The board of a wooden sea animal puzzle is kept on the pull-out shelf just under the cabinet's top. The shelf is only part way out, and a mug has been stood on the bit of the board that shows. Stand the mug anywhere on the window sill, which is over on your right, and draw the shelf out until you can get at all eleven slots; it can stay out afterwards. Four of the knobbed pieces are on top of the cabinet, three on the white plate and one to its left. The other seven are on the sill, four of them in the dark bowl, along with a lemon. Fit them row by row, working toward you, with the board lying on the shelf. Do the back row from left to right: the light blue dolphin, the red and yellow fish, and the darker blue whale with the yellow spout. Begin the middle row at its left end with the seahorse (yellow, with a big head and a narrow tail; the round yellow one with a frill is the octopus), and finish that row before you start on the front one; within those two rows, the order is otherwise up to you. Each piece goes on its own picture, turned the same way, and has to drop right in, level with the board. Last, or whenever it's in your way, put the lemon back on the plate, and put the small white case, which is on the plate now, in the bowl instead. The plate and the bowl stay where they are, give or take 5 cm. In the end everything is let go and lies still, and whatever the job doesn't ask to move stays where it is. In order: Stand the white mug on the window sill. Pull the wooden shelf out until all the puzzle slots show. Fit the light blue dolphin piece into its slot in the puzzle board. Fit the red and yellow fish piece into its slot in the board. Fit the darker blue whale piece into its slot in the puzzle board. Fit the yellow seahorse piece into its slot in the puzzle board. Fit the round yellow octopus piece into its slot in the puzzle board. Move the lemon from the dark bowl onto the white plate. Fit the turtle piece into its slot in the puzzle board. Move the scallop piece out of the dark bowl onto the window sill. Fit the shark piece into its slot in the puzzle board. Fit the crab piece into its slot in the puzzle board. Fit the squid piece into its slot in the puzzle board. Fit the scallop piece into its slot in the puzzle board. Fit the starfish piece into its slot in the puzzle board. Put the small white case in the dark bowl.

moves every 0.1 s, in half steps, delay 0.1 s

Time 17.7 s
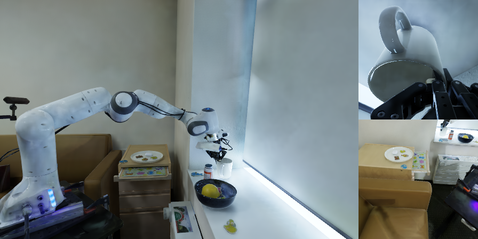C507 R561598505523594523425502566008e434510459

R525496495508500497492
R523496495508500497492
R523496495508500497492
R521496495508500497492
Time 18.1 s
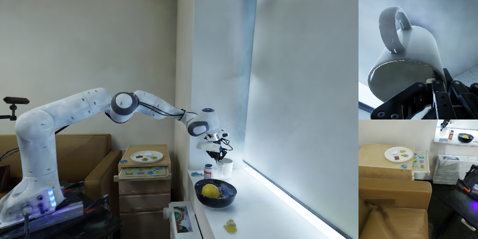C507 R562598505524594523425503566008e434511459

R521496495508500497492
R521496495508500497492
R519498495506500497492
R515498496
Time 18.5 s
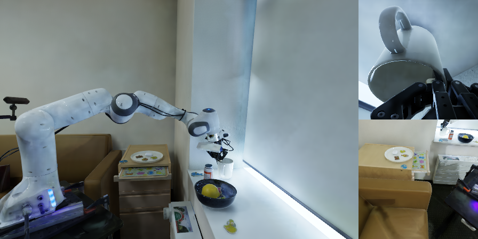C507 R564598505524594525425501567008e435512458

R508498499
R501500504
R499500504
R497500504
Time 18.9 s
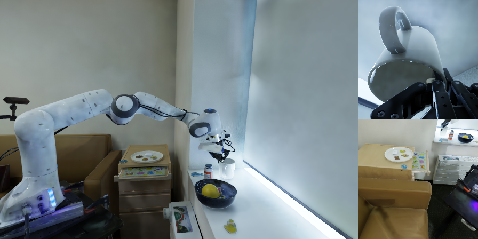C507 R565598504525593526425501566008e436514457

hold
hold
hold
hold
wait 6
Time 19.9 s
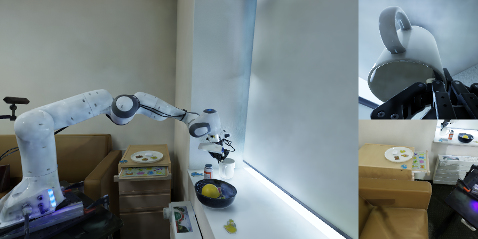C507 R565598505525593527424502566008e435514457

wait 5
R498500498
R498500498500502502520
R496500497500502502520
R496500497500502502520
R496500497500500502512
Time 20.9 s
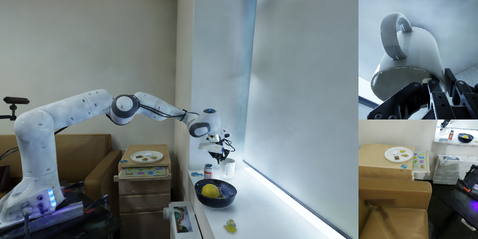C507 R565598505525593527425502566021e435514457

hold
hold
hold
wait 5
R493480495
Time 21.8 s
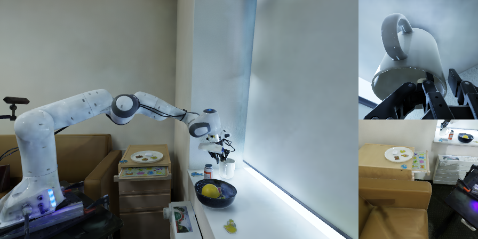C507 R565598505525593526425502566028e435513457

R487460490
R464430481500504502500
R439408473499508504500
R393412471497514506506
